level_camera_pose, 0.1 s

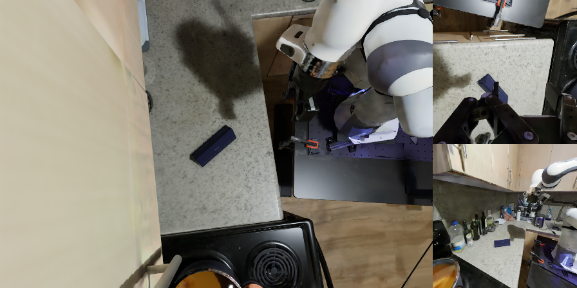R 191 702 199, -5 96 -28, 10 -28 -96, 66. Camera 1036, 0 99 15, 100 0 0
R548675300495596472510472404066

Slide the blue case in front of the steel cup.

R538684297497597476519477405060
